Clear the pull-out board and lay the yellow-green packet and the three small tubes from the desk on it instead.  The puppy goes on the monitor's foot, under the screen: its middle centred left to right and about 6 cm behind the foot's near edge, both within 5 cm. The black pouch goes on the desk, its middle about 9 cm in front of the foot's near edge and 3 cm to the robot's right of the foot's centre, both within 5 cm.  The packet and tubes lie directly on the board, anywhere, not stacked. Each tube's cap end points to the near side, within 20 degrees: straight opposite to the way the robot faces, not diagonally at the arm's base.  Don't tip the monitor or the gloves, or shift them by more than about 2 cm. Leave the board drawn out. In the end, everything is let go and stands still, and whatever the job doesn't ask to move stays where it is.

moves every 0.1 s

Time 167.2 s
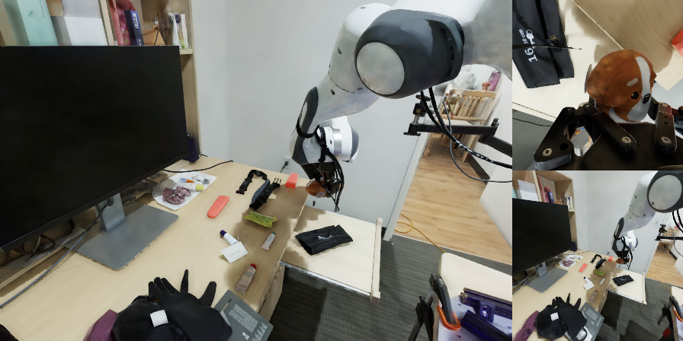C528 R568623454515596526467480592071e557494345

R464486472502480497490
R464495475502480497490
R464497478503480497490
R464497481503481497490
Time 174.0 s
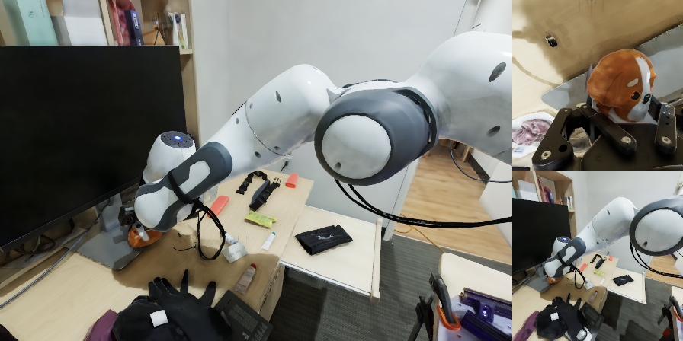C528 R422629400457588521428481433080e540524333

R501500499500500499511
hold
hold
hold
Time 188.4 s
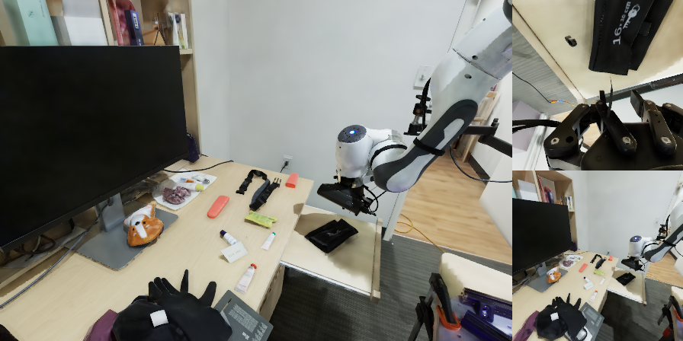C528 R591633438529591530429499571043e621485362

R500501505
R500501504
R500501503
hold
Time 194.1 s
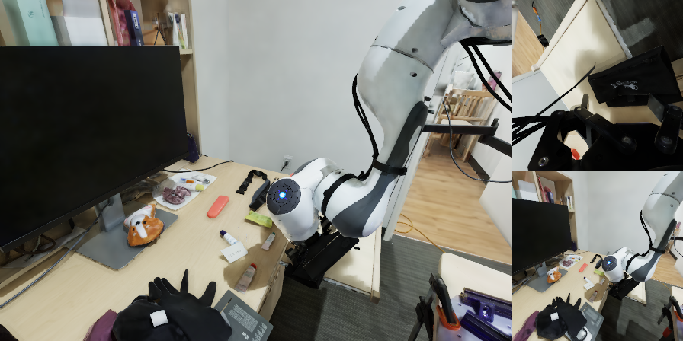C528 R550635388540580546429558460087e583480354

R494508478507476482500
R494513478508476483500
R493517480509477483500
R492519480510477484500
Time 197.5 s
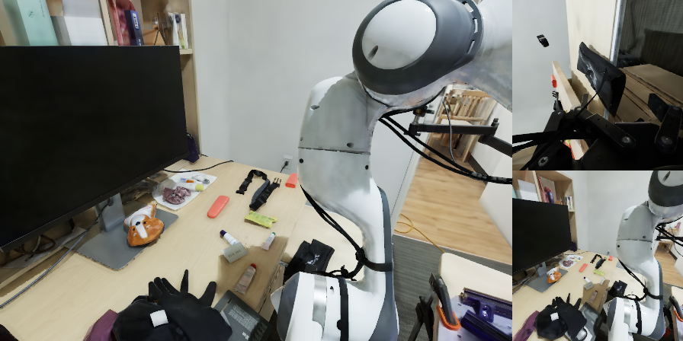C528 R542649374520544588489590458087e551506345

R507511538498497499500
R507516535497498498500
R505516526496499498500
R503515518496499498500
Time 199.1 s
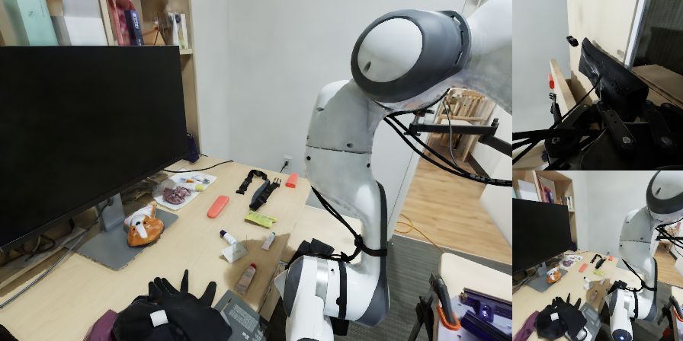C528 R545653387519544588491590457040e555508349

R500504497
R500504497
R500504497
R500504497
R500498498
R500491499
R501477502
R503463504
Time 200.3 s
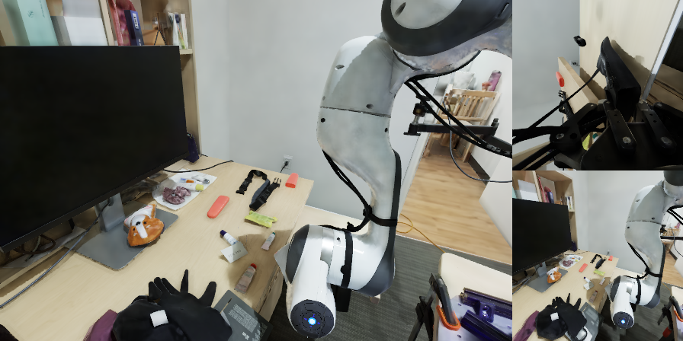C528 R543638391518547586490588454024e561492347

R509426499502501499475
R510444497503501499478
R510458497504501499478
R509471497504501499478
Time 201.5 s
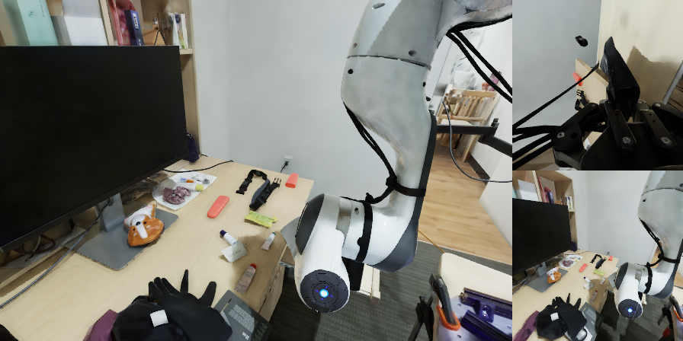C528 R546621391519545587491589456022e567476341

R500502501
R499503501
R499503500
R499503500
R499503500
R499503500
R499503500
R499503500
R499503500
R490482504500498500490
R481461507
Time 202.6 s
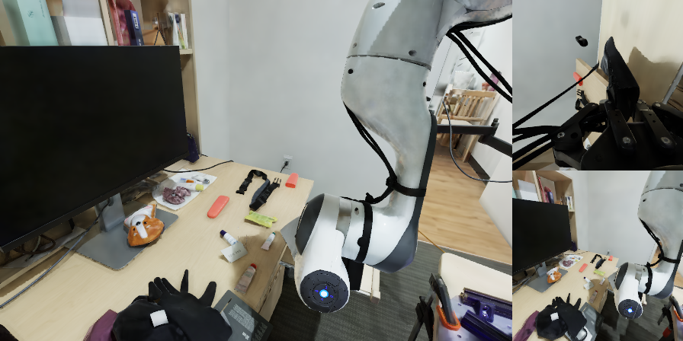C528 R545620391519545587491589456022e568475340

R469455508500497500490
R461455507499496501490
R457462504498496501490
R455476500498496501490
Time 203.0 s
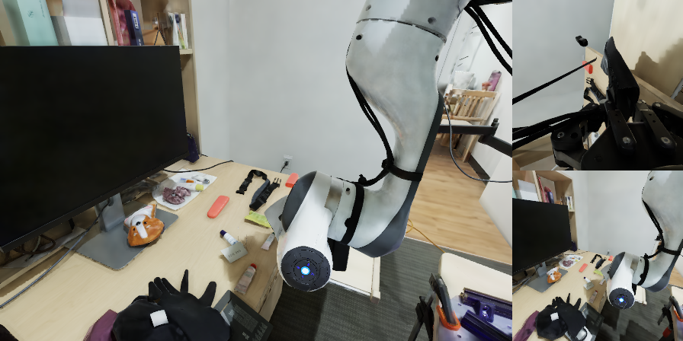C528 R534608393516544589493590457021e570470336

R453487498498497501490
R450495497498497501490
R461500497498497501490
R459505497498497500490
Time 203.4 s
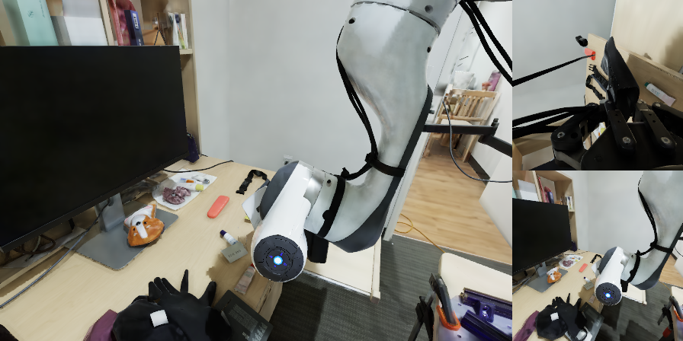C528 R522605393513544589494590457021e568469334

R457507496498498500490
R451507496498498500490
R460506497
R458506497499498500490
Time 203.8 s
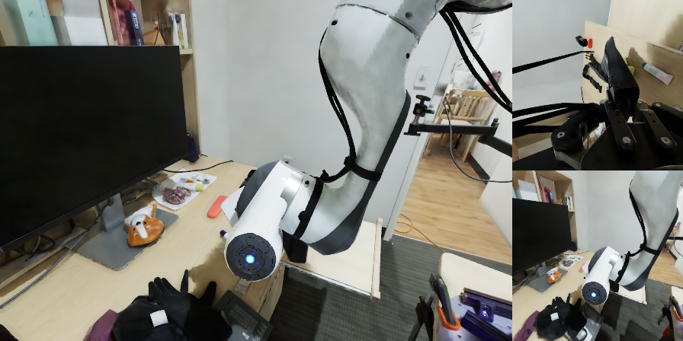C528 R510605392511545588494589455021e565473335

R457505498
R451504498500498500490
R461503498
R459504497501498499490
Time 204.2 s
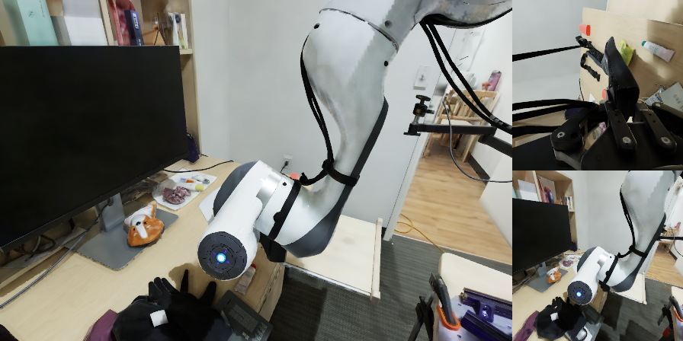C528 R499606391509546588495589454021e561477336

R456504497
R450504497501498499490
R460504498
R458504497
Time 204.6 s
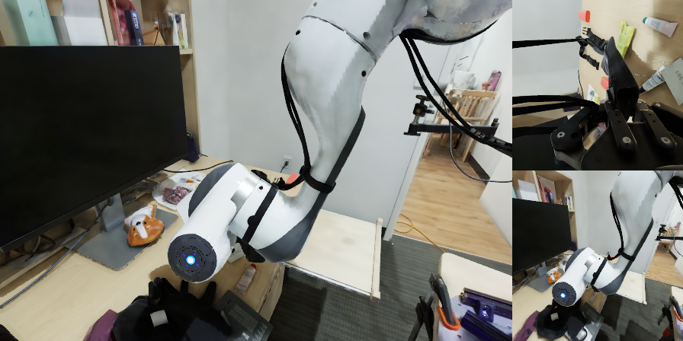C528 R488606391507546589496589454021e557481336

R456504498500498500490
R449503497
R459503498
R458507497501499499490
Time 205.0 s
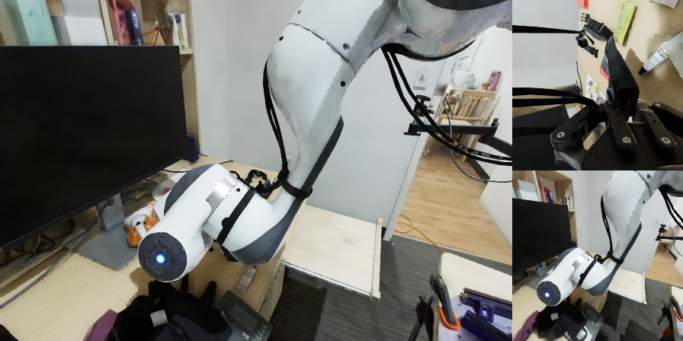C528 R476606390505546588497589454021e553487336

R456511497501498499490
R451514497
R449521497
R450527498
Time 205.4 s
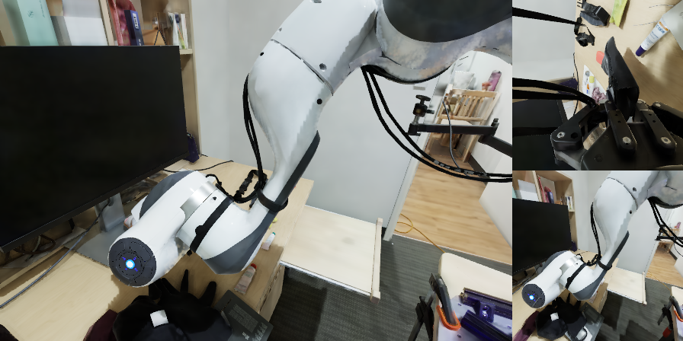C528 R465610389504547588498588453021e548494335

R457527498
R469525500
R479521501
R485518500499499500514
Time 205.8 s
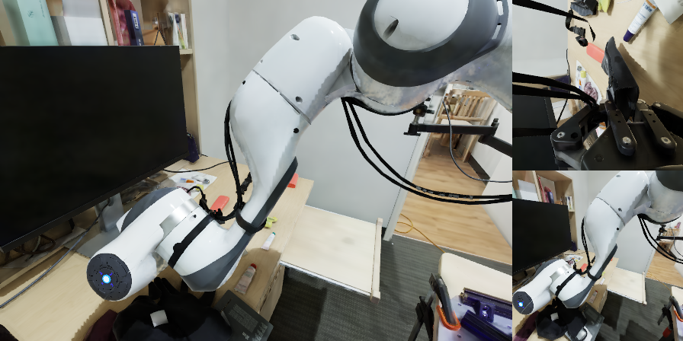C528 R459618389506548587498588452021e544504334

R488517499495498501514
R488518497492498501520
R488522494488498502514
R490526494486498502512
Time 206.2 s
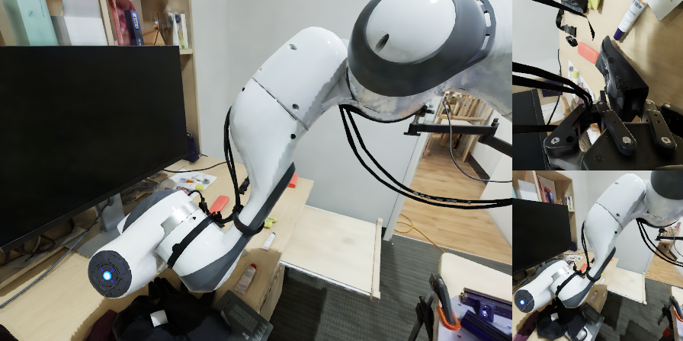C528 R458622388506554584498584446042e544507336

R490528495485498502507
R491522491486498502512
R491516487487498502507
R490510481487498502511
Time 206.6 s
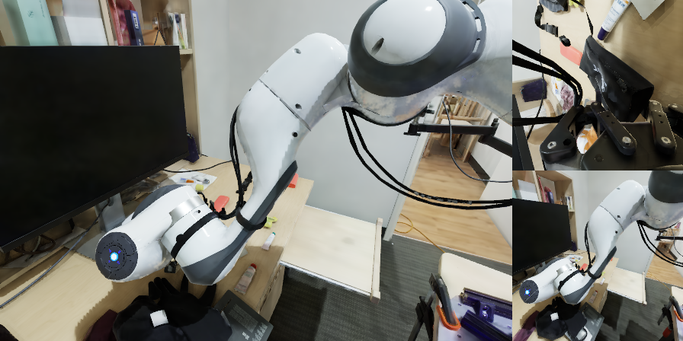C528 R458628387505564577497577436055e546508339

R489506477488498502506
R490501477489498502500
R492498479490498501500
R494496482492498501500
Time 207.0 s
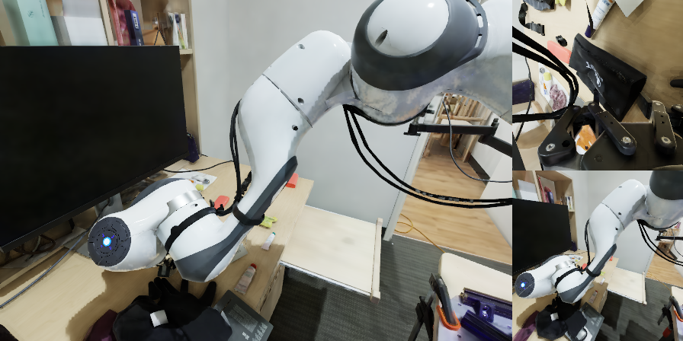C528 R456628382506571570496570429060e547507340

R496493483493497501500
R496476484495497502500
R497459484497497501500
R499440490493497502517
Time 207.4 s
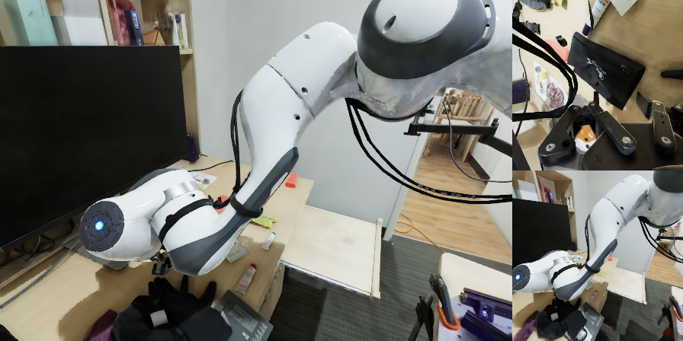C528 R455623378505575566495566425061e549504341

R502426496488497501517
R505441499490497501514
R506463500494496501506
R506486496497496501500
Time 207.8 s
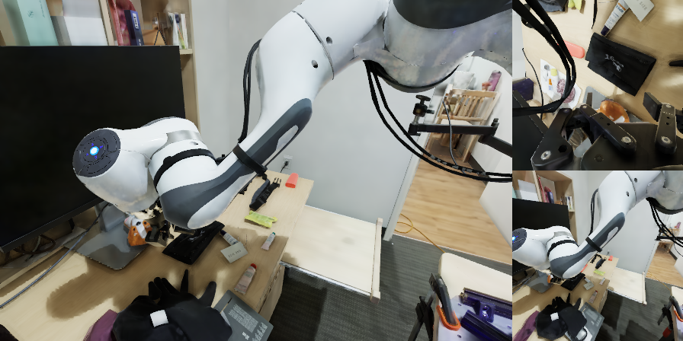C528 R454606380505580559495560420077e555494343

R504501490499497501500
R502503489499497501500
R500501491
R499498495
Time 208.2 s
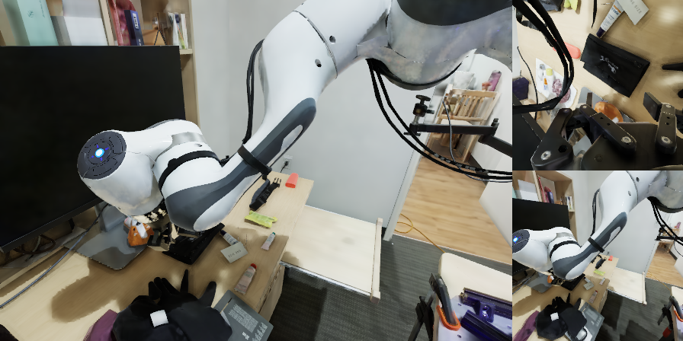C528 R455608378504582558497558418077e556493344

R500495500
R500495502
R501496502
hold
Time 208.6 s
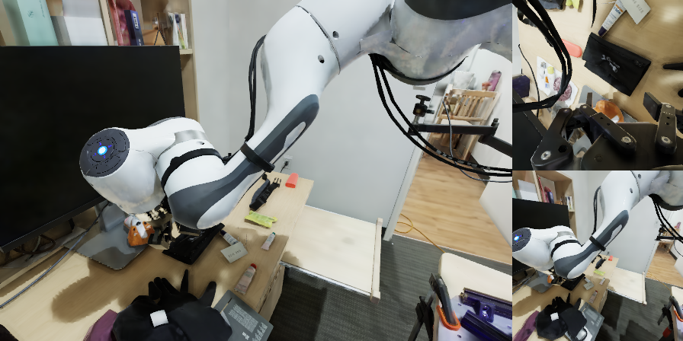C528 R455607378502581558497558419077e556491343

hold
hold
R499501499
R498501499
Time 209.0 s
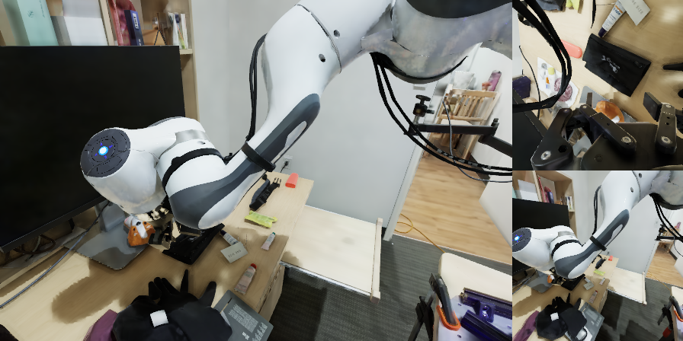C528 R456607378502581559497559419077e556491343

R498501499
hold
hold
hold
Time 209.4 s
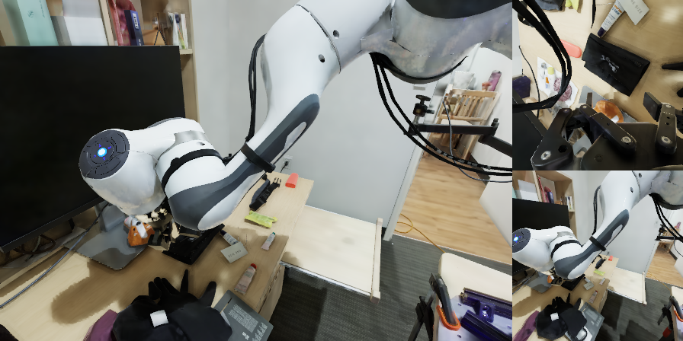C528 R456607378502581559497559419077e556491343

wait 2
R500501502e499502500
R502502502499499498500e500501501
R505503503498497496500e502500502
R509505504496495494500e504499503
R513506505494492492500e507497505
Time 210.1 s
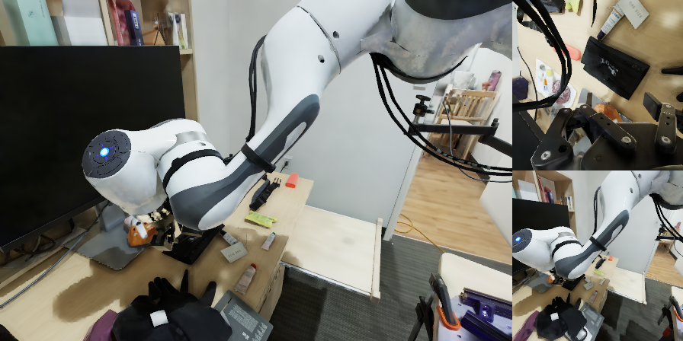C528 R457608378504582557499557418077e556491343

R518507506492490490500e510495506
R523508508491488489500e513493508
R528508508489486488500e516491510
R532509508488484488500e519489510
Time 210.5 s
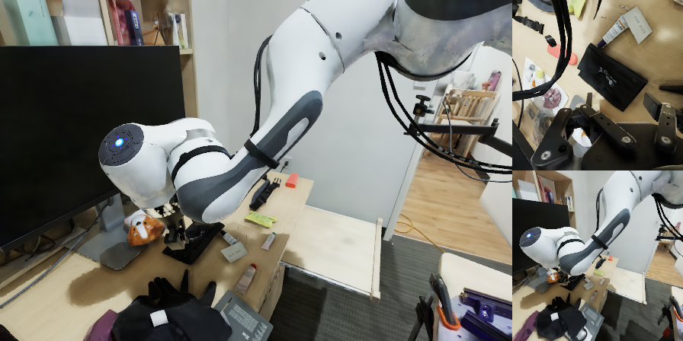C528 R462611381508586551513550414077e558490344

R536509507487482487500e521487511
R539509506486481487500e522486510
R540509505485480488500e523485510
R541508505484480489500e524484509
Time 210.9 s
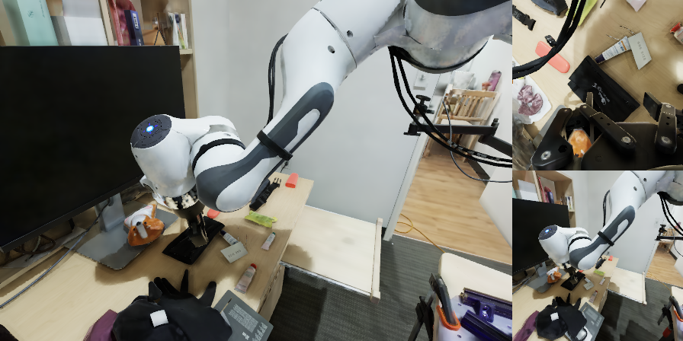C528 R472615384512591540532535412077e563488347

R542507505484479490500e525484508
R543506505484478491500e526484508
R543505504484477493500e526483507
R542504504484477494500e527483506
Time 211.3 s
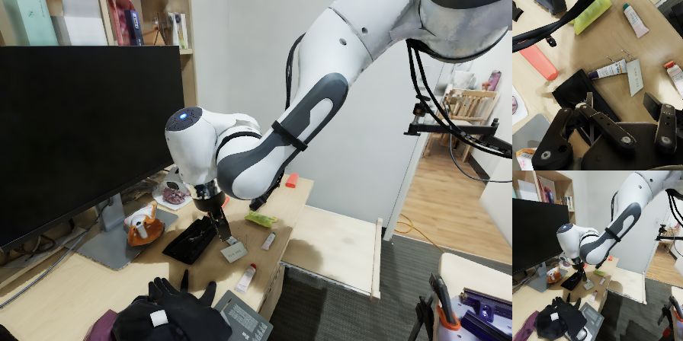C528 R483617387513595528550518415077e569485350

R542503504484478496500e527483505
R541502504485478497500e526484505
R540501503486478499500e526484504
R539500503487478500500e526484503
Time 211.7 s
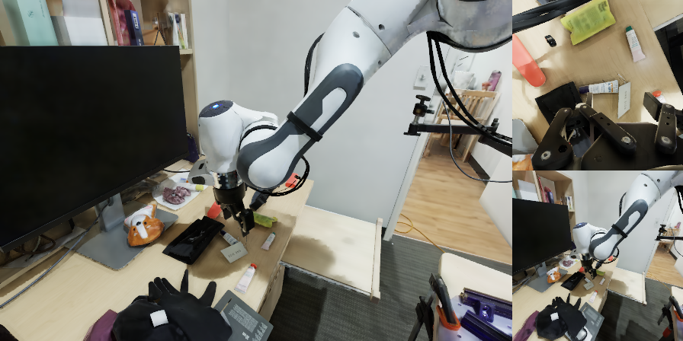C528 R494619391512598516565504424077e575482351

R538500503488479501500e525484502
R537499503489480502500e524485501
R535498503490481503500e523486500
R533498503491482504500e522486500
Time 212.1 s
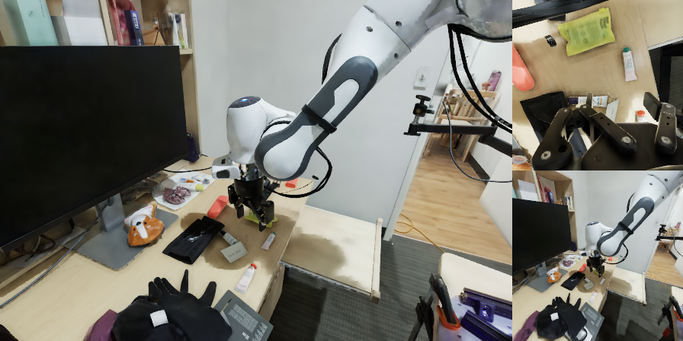C528 R504619395508599508577499436077e581478352

R531498503492483504500e521487499
R529498502494484504500e519488499
R526498501495485504500e518489498
R523498499495486504500e516490498
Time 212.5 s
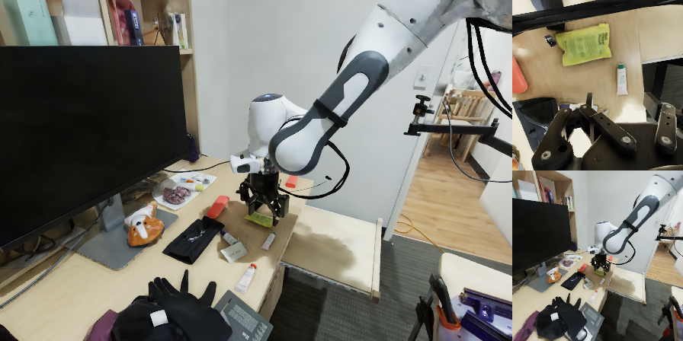C528 R512618399504600503584499445077e586476352

R520498497496488504500e515491498
R517498496497489503500e513492498
R514499495497491502500e511494498
R510499493498492502500e509495499
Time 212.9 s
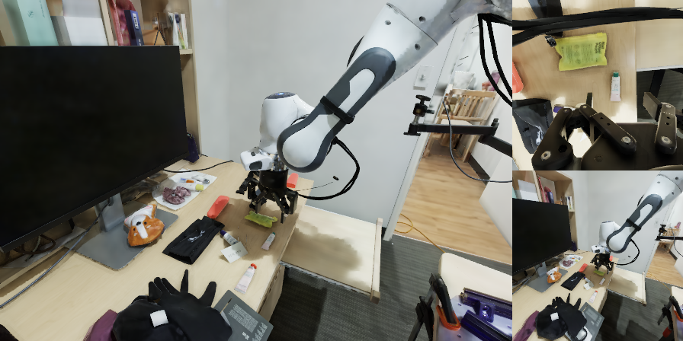C528 R517618401501600501587500451077e588475352

R506500492498494502500e507496499
R504500490498494501500
R503500490498495501500
R502500490498495501500
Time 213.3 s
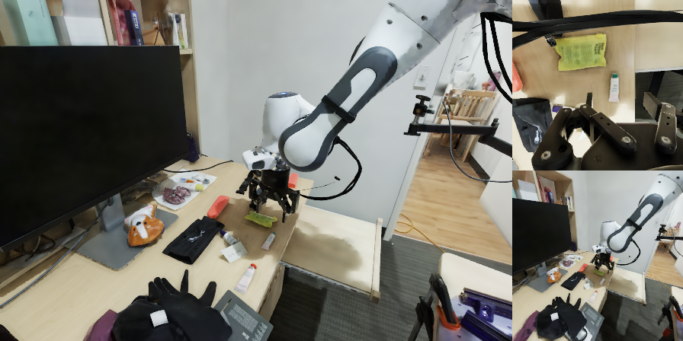C528 R517618401501600501588500452077e589474352

R502500490498496501500
R502500492499497501500
R501500494
R500499497
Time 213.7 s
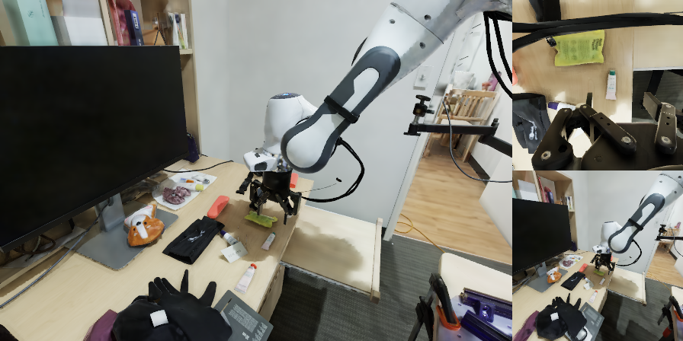C528 R518618399500600500589500455077e589474352

hold
hold
hold
hold
hold
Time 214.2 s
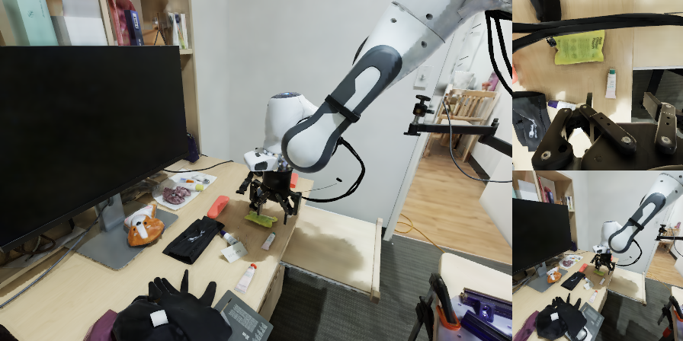C528 R518618399500600500589500455077e590473352

R499516499500500500462
R498531498500501500462
R498534498500501500465
R497542498500501499474
